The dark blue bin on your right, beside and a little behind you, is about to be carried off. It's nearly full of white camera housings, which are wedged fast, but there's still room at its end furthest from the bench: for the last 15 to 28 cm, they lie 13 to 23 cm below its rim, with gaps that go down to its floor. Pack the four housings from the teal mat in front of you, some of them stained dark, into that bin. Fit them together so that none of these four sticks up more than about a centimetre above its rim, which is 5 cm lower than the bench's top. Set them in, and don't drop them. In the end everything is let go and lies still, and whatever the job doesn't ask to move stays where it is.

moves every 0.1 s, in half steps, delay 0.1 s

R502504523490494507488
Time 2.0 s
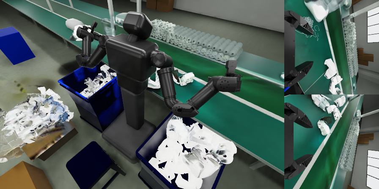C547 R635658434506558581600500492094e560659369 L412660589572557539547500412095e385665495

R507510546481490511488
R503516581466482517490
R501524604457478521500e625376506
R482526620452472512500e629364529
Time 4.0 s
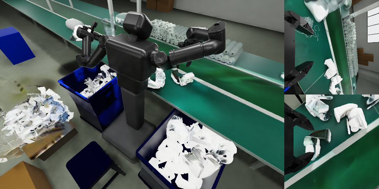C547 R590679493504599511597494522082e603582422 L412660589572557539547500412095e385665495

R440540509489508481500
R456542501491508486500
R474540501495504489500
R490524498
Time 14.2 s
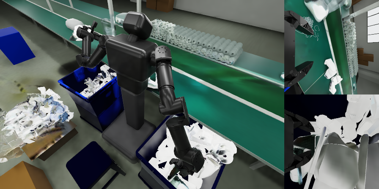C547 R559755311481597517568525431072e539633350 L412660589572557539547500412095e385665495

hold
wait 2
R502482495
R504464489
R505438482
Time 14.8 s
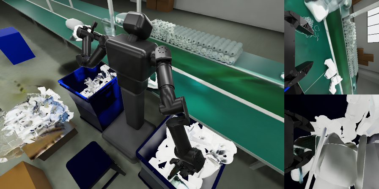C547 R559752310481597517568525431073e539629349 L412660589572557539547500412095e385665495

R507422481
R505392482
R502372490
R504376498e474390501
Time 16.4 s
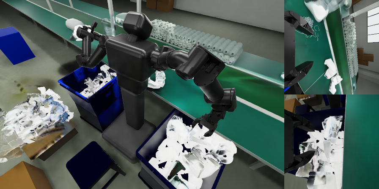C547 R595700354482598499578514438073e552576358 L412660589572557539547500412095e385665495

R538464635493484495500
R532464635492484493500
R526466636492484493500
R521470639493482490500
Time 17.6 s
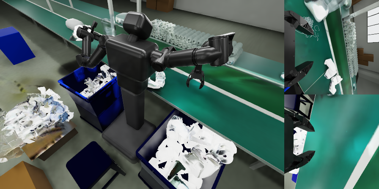C547 R604683436507599486593488466073e590577387 L412660589572557539547500412095e385665495

R470498621502474495500
R461502626505472497500
R451504628506468499500
R437504626505466502500
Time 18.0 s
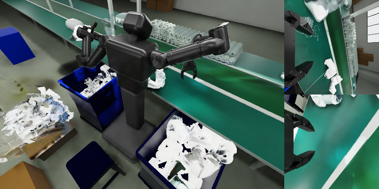C547 R597683463513599492598486484073e597575408 L412660589572557539547500412095e385665495

R430504623504464505500
R420506614503462505500
R414506611503462505500
R405506602502462508500
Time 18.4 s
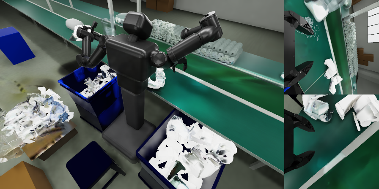C547 R582683487512599498599489510073e595570434 L412660589572557539547500412095e385665495

R398506596503460510500
R388506585500460509500
R383506574498460510500
R389508560498462510500
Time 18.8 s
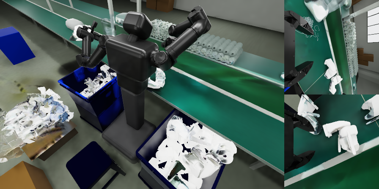C547 R561684506505600501593495538073e587570455 L412660589572557539547500412095e385665495

R397510550497468508500
R428520530498478505500
R457528516499488503500
R482520504
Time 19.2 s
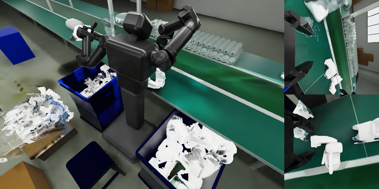C547 R543687515501600500583499555073e579573469 L412660589572557539547500412095e385665495

R492506502e507516505
Re509512500
hold
hold
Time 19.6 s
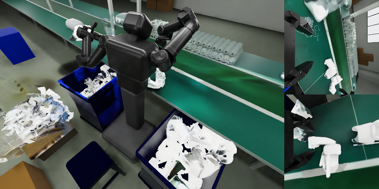C547 R542688516500600500582500557073e579576471 L412660589572557539547500412095e385665495

hold
R500524500500500500507
R500544500500500500507
R501562497498500501506
R501570497e519562520
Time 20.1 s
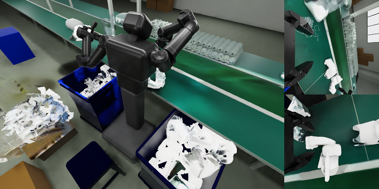C547 R542695516500600500582500557080e580581473 L412660589572557539547500412095e385665495

R501566497e519564517
R496556495
R497538499
R499526498
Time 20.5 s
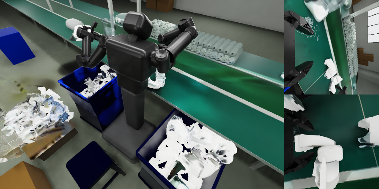C547 R542706515500600500583501556080e583589476 L412660589572557539547500412095e385665495

R501512502e509524500
R501504502e510518497
hold
hold
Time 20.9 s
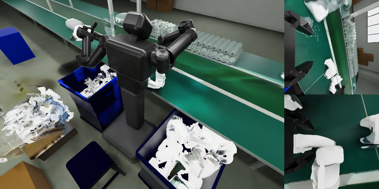C547 R541708515499600500583501556080e584593476 L412660589572557539547500412095e385665495

hold
hold
R502500499502500499460
R502500499500500500460
R497500499500498500460
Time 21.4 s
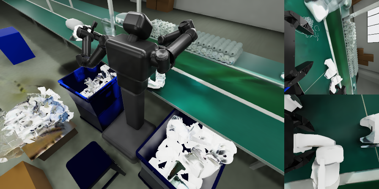C547 R542708515500600500583500556054e584593476 L412660589572557539547500412095e385665495

R498500501500500500460
R498500501500500500460
R500500500500500500460
R500500500500500500460
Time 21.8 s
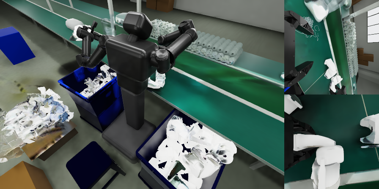C547 R542708515500600500582500557048e584593476 L412660589572557539547500412095e385665495

R502476499
R504450500
R526436503501500497490
R547438502497500495490
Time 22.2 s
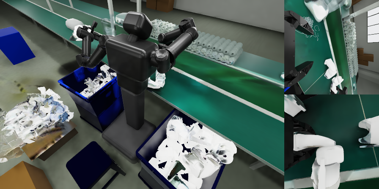C547 R543702515500600499582500557048e584590474 L412660589572557539547500412095e385665495

R586452494494502492490e526484465
R617464494495502489490e534494459
R630472479491506491490
R628470467487506491490
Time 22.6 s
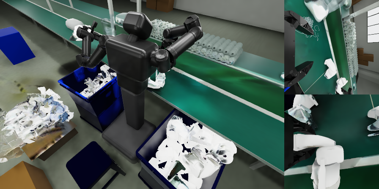C547 R562694512506600494582499557048e589586467 L412660589572557539547500412095e385665495

R629470455488508493490
R623470447488510494490e522470440
R618470432487512495490e515460435
R616466422488512497490
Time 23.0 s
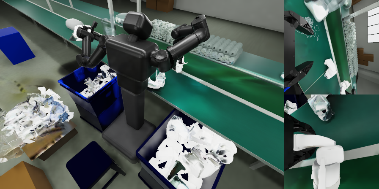C547 R587688502509598483585501552048e595583455 L412660589572557539547500412095e385665495

R607468408488516499490
R597468402488518499490
R586468394491520500490e506468415
R580468390492522502490e501468411
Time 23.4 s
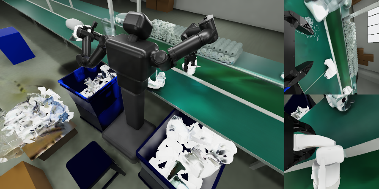C547 R610681481506596473591505540048e599578437 L412660589572557539547500412095e385665495

R571466381494524501490
R561468377496526502490
R547470373497530504490
R539470370496532502490
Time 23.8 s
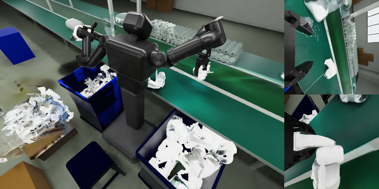C547 R623675456499595469597508522048e598574417 L412660589572557539547500412095e385665495

R529474366498534501490
R522476367500534500490
R511480366501536502490
R504482367503536501490
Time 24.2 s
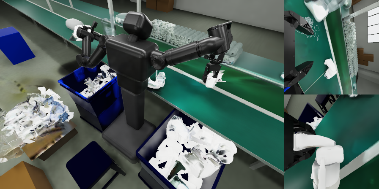C547 R628671428490595469600510498048e592572397 L412660589572557539547500412095e385665495

R496486364504536498490
R487490362504538498490
R479496361504538500490
R476502363504538500490
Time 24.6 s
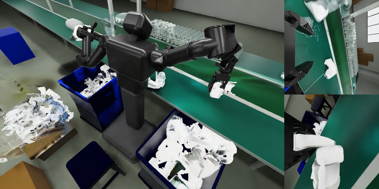C547 R626669404484595474597510476048e581568384 L412660589572557539547500412095e385665495

R469508362504538498490
R463514364505536497490
R456520368506532499490
R451526371506530499490
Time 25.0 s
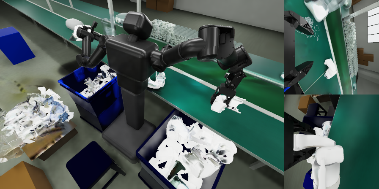C547 R619672373479596483587511451048e566566373 L412660589572557539547500412095e385665495

R444532371506530499490e442516453
R441534373505528497490e444522454
R435540380506526499490
R433542384506522499490
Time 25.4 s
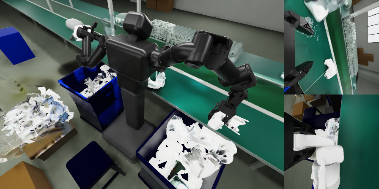C547 R607678348477597491576512436048e555569365 L412660589572557539547500412095e385665495

R425544387508520498490
R420546390507520497490
R416550394505520497490
R412550400505518497490
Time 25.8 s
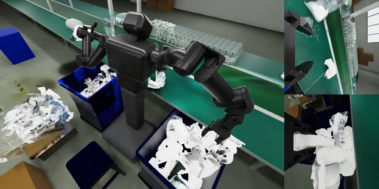C547 R594686328479598498569514429048e547574359 L412660589572557539547500412095e385665495

R407552405507516497490
R402552407507516497490
R397554416505514497490
R395554420505514497490
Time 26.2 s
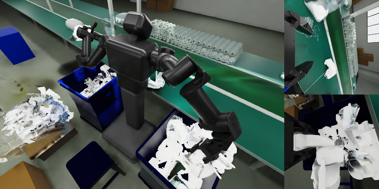C547 R576697308481598504562515423048e537584353 L412660589572557539547500412095e385665495

R402552434505512497490
R410552442505510497490
R441544464504508498490
R463538478502506499490
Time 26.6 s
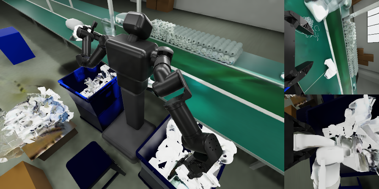C547 R557706295483598509556517419048e529596349 L412660589572557539547500412095e385665495

R488522493
R495508498
hold
hold
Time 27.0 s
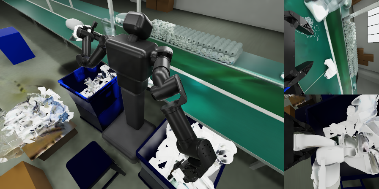C547 R554710293484598509555517418048e527601348 L412660589572557539547500412095e385665495

hold
R499526503
R497550504502502499490
R500576504
R500590500
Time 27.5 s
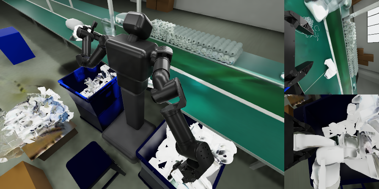C547 R553719293484598510554517418048e528607347 L412660589572557539547500412095e385665495

R502580504
R501564502
R503550496
R505546497
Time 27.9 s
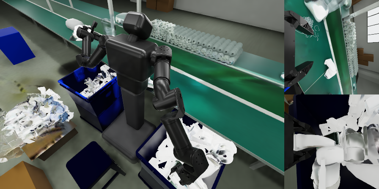C547 R553732294484598510555517418048e530618347 L412660589572557539547500412095e385665495

R505540497
R504536498
R504528498
R502522499
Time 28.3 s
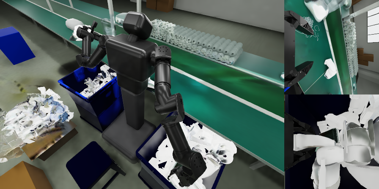C547 R554739293485598510555517418048e533627348 L412660589572557539547500412095e385665495

R502518499
R502516499
R502514499
R503514501
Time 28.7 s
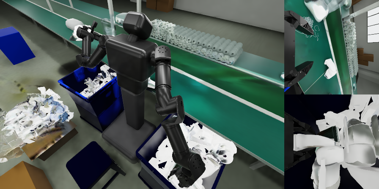C547 R554743292485598510554517418048e535632349 L412660589572557539547500412095e385665495

R503508501
R505504502
R505500502
R504500503
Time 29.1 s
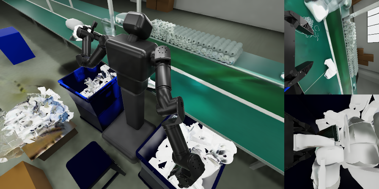C547 R554744292484598510554517418048e536634350 L412660589572557539547500412095e385665495

R504500503
R504500503
R504500503
R504502503
R504502503
R503502501501500497524
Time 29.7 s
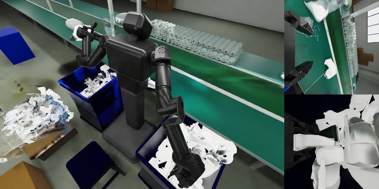C547 R554744292484598510554517418048e536633350 L412660589572557539547500412095e385665495

R503502501501500497524
R501500502500502500521
R494498496499502503509
R496498495
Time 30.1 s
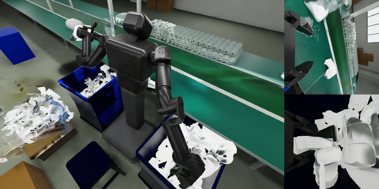C547 R555744293485598511554517418071e536634350 L412660589572557539547500412095e385665495

R496500497
hold
hold
R504482498
R510464497
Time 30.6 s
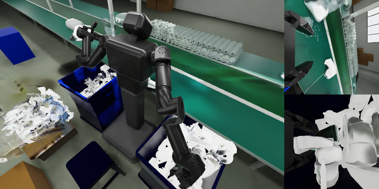C547 R555744293485598511554517418071e536632350 L412660589572557539547500412095e385665495

R517436494
R522418494
R518400496
R513390500
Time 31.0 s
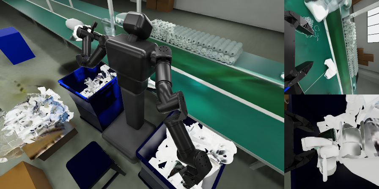C547 R559728293485598511554518418071e534618347 L412660589572557539547500412095e385665495

R527414520496502497500
R545442538496504495500
R573466569497506495500
R590474585495508494500e505454506
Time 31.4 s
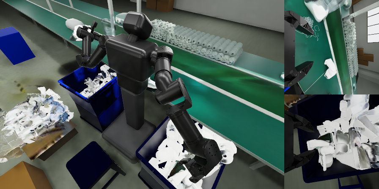C547 R566716298487599509552515416071e532604347 L412660589572557539547500412095e385665495

R595478605497508493500e505464506
R594476612498508492500
R583476616498508492500
R579476622498506492500
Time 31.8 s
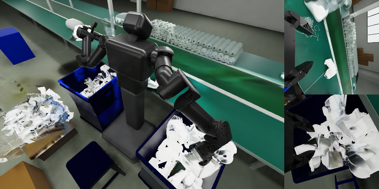C547 R587711322494600507544509411071e534597348 L412660589572557539547500412095e385665495

R570476626500506491500
R566476628502504490500
R555476633506504488500
R551476638506502490500
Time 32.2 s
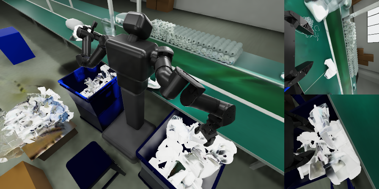C547 R599707348500600507540507409071e536598348 L412660589572557539547500412095e385665495

R540476638508500489500
R535474641510498489500
R521474641511496490500
R515474642512492492500
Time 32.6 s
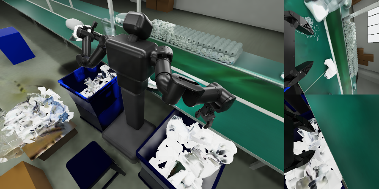C547 R605702372506599512539509409071e538603347 L412660589572557539547500412095e385665495

R504474640514488493500e530490503
R496472639514484493500e531480505
R479474632513478496500
R474476635513472496500
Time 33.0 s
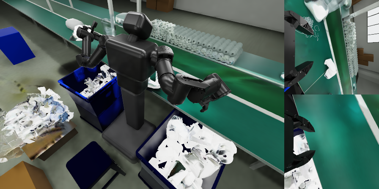C547 R605697402510597523548516414071e544604348 L412660589572557539547500412095e385665495

R466474636514466498500
R459472635517460498500e560490513
R450474631514450498500e570488520
R439478623511444499500
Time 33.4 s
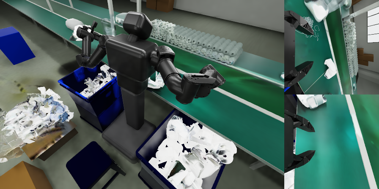C547 R598692430504593536569524432071e555604351 L412660589572557539547500412095e385665495

R430478621509436500500
R424478614508432498500
R415480604505430496500e615502573
R411484592500428496500e622504596
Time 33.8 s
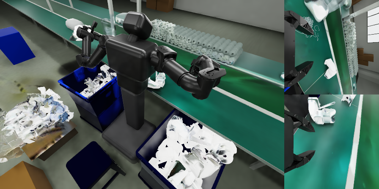C547 R581687457484591538594526477071e579607364 L412660589572557539547500412095e385665495

R401490577496426495500
R399490567492428493500
R398492551490430489500
R397494545490430489500
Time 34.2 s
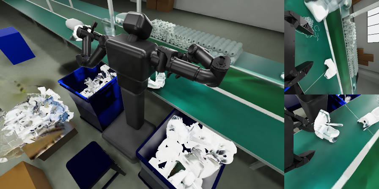C547 R562685469474594524595521521071e599611387 L412660589572557539547500412095e385665495

R398496532489432487500
R399496520488436484500
R403498502488438479500
R408502493487438477500
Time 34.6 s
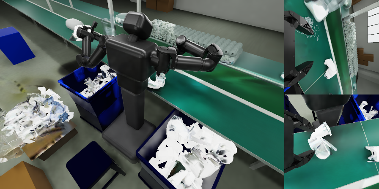C547 R538684474479598501573515566071e607614434 L412660589572557539547500412095e385665495

R420506486490444478500
R431508482492450479500
R454516482495466485500
R472526487497480490500
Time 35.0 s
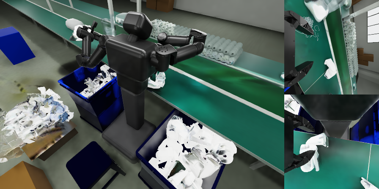C547 R524686471493599491550512586071e597607463 L412660589572557539547500412095e385665495

R488518494498492496500e478488528
R496506497e491486509
hold
hold
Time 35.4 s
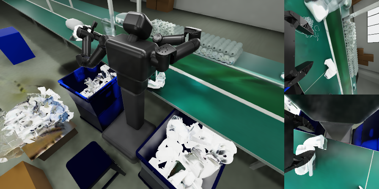C547 R522688470496599490544511589071e592605470 L412660589572557539547500412095e385665495

hold
hold
R499520498500500500511
R498542496500500500511
R496560491497500499509
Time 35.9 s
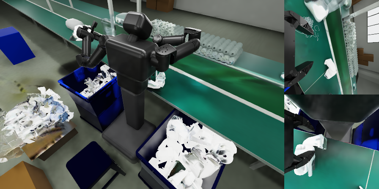C547 R522691470497599490545510589076e592607470 L412660589572557539547500412095e385665495

R495568489e494544510
R495562489e495538504
R497552488
R496538491
